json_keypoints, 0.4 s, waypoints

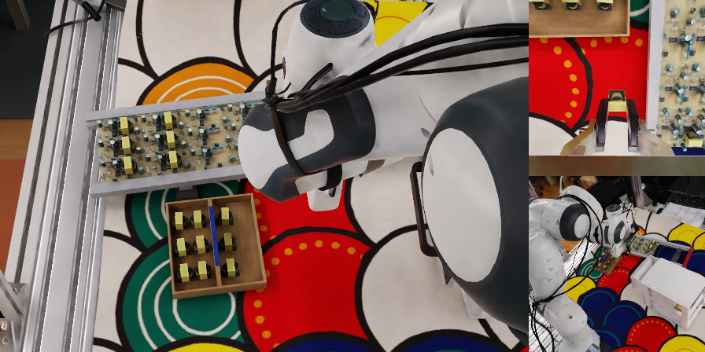R 506 117 97, 6 1 -100, 99 11 6, 17. Camera -7 207 892, 54 -3 -84, -2 -100 2
{"arm": {"points": [498.1, 116.3, 216.5, 487.3, 115.1, 95.5, 524.0, 119.0, 97.9]}}

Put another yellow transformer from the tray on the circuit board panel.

{"arm": {"points": [538.9, 80.0, 218.3, 537.2, 80.5, 97.7, 560.3, 83.5, 99.7]}}
